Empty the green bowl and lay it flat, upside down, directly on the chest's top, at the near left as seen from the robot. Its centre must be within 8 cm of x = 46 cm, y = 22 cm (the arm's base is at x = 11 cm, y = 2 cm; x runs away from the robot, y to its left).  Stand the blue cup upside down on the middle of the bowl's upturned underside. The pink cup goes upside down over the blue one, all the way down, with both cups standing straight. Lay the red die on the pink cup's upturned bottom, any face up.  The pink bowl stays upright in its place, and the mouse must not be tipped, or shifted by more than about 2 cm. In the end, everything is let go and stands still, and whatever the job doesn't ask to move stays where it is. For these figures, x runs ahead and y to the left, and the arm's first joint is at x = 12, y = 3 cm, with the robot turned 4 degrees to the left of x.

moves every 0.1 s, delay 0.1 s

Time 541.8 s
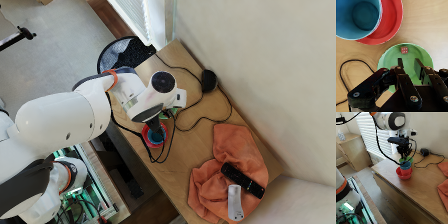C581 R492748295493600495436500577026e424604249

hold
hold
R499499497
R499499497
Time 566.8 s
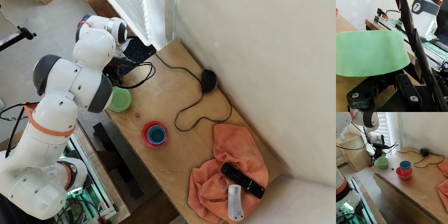C581 R429758309483518403405471511030e433661297

R501505511513504482500
R502502510513504481500
R502499509511505482500
R502498508510505484500
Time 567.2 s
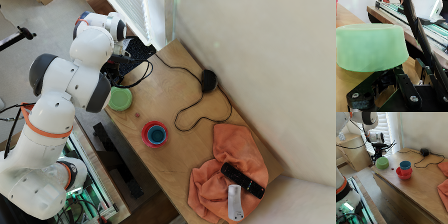C581 R429762314483532407402482511030e433658296

R501497509506504488500
R500497509503503491500
R500494511503503493500
R500493515504502494500
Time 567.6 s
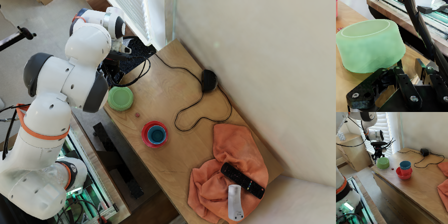C581 R431762319485540410401490512030e432653296

R501483518509503494500
R502473519514503493500
R502469515514504493500
R499468508513504494500
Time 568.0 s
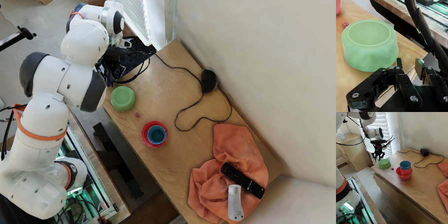C581 R433759326487551415401493511030e430649294

R500468494508506493500
R503470483505508493500
R513462471502513489500
R522452463502517486500
